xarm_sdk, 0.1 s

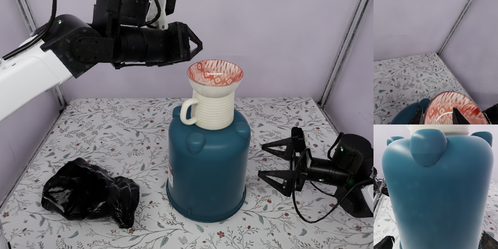R 254 -181 176, 30 95 -4, 95 -30 -2, 94. L 339 4 435, 68 -66 -32, -53 -75 40, 32. Camera -172 4 651, 77 2 -64, 1 -100 -1
right.set_servo_cartesian([254.4, -181.0, 176.0, -155.1, -87.3, 47.5])
right.set_gripper_position(850)
left.set_servo_cartesian([339.1, 3.6, 435.5, 128.8, -59.1, 11.6])
left.set_gripper_position(285)

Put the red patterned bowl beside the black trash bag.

right.set_servo_cartesian([254.4, -181.0, 175.8, -154.2, -87.2, 46.7])
left.set_servo_cartesian([323.6, 16.9, 442.8, 125.9, -61.0, 14.0])
left.set_gripper_position(288)
